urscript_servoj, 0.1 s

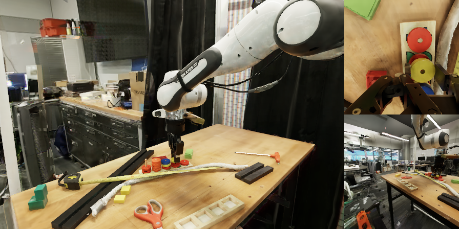R joints -11 31 7 -94 -2 125 -67, 680 -64 48, 0 1 -100, -89 45 1, 35. Camera 122 471 407, 71 -67 -22, -69 -72 -3
servoj([-0.1992, 0.5467, 0.1168, -1.6387, -0.0413, 2.1761, -1.1775])
rq_move(145)

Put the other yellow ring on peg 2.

servoj([-0.1991, 0.5524, 0.1163, -1.6362, -0.0430, 2.1785, -1.1781])
rq_move(255)
